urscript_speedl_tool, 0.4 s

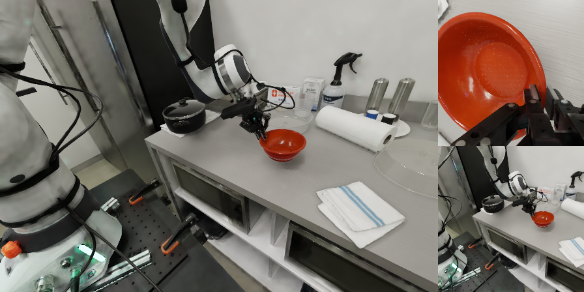R 120 395 612, 34 92 -20, -80 39 46, 8. Camera 510, -7 56 83, 99 12 0

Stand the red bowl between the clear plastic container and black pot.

speedl(in_tool([0.000, 0.001, 0.001, 0.00, 0.00, 0.00]), a=5)
rq_move(254)
